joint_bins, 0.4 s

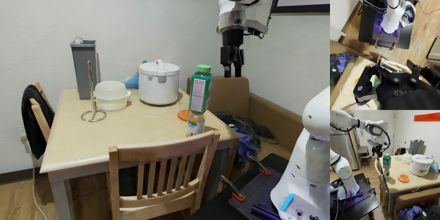R joints 1 -29 -7 -135 2 89 -14, 312 -19 343, -31 12 -95, -12 98 16, 88. Camera -60 645 531, 67 -61 -42, -65 -76 5

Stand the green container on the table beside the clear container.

128 143 133 155 125 141 142 255
